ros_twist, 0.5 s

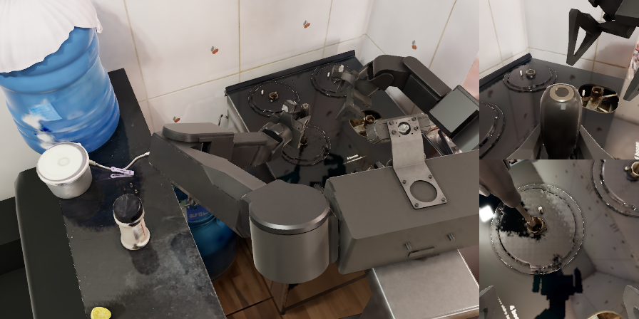R 545 -138 142, 19 52 -83, 94 -34 1, 99. L 523 -22 145, 58 -80 -13, -81 -58 -1, 25. Camera -345 353 1148, 60 -13 -79, -22 -97 -1

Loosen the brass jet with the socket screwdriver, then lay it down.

right_twist: {linear: {x: 0.000, y: 0.000, z: 0.000}, angular: {x: 0.00, y: 0.00, z: 0.00}}
right_gripper: {position: 0.099}
left_twist: {linear: {x: -0.001, y: 0.001, z: -0.017}, angular: {x: 0.00, y: 0.00, z: 0.00}}
left_gripper: {position: 0.000}
